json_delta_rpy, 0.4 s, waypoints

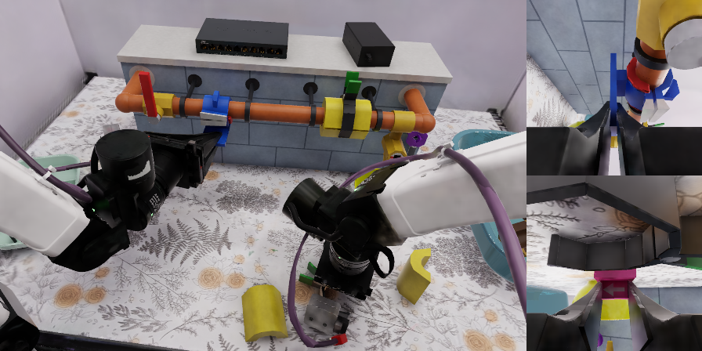R 254 -128 25, 39 -15 -91, 31 95 -2, 27. L 333 124 162, 99 -15 -7, 7 -2 100, 6. Camera -113 2 519, 72 5 -69, 11 -99 4

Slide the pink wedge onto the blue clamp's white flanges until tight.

{"right": {"position": {"x": 5.7, "y": -1.0, "z": 73.6}, "rotation": {"roll": 8.8, "pitch": -5.1, "yaw": -12.7}, "grip": 0.00}, "left": {"position": {"x": 0.2, "y": -0.2, "z": 9.7}, "rotation": {"roll": -1.5, "pitch": -2.3, "yaw": 0.2}, "grip": 0.00}}
